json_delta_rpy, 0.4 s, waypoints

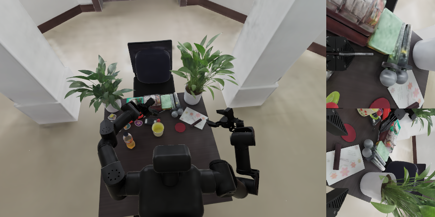R 478 -332 217, 63 52 -58, 63 -77 0, 108. L 610 57 49, 29 -51 -81, -89 -46 -3, 4. Camera -106 32 1323, 51 -2 -86, -4 -100 0

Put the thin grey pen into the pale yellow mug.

{"right": {"position": {"x": -0.1, "y": -0.3, "z": -0.3}}, "left": {"position": {"x": -51.9, "y": -77.8, "z": 77.8}, "rotation": {"roll": 16.3, "pitch": -7.7, "yaw": -33.7}, "grip": 0.00}}
